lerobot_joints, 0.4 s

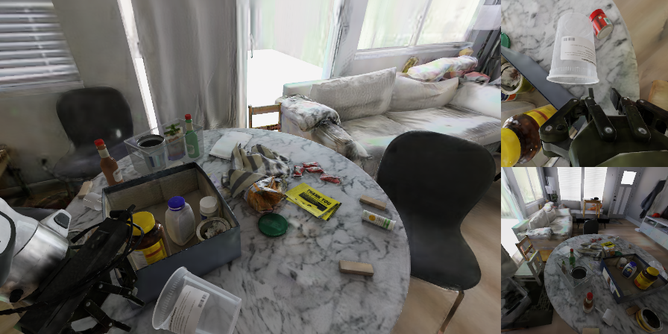R joints -22 -11 -31 -163 -125 180 -33, 277 -222 101, 31 -31 -90, -94 -26 -23, 36. Camera 230 -506 551, 67 47 -57, 57 -82 0
{"j1.pos": -22.2, "j2.pos": -10.6, "j3.pos": -31.3, "j4.pos": -163.0, "j5.pos": -124.8, "j6.pos": 179.9, "j7.pos": -32.8, "grip.pos": 40}

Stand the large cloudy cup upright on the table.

{"j1.pos": -22.2, "j2.pos": 5.6, "j3.pos": -23.5, "j4.pos": -150.5, "j5.pos": -142.7, "j6.pos": 182.2, "j7.pos": -7.4, "grip.pos": 41}
